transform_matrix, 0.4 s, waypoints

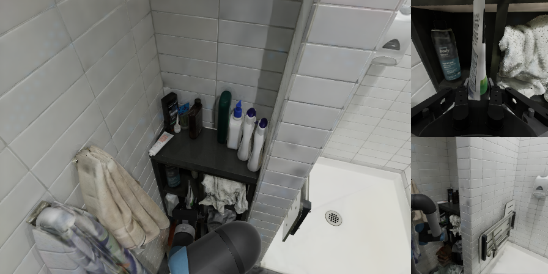R 601 447 -62, 94 1 -34, 2 -100 0, 34. Camera 94 332 924, 67 7 -74, 10 -99 0
matrix: 0.342 0.015 0.940 0.601 0.007 -1.000 0.014 0.447 0.940 0.002 -0.342 -0.062; gripper: 0.034

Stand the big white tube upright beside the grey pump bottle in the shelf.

matrix: 0.341 0.017 0.940 0.604 0.005 -1.000 0.016 0.464 0.940 -0.001 -0.341 -0.101; gripper: 0.000
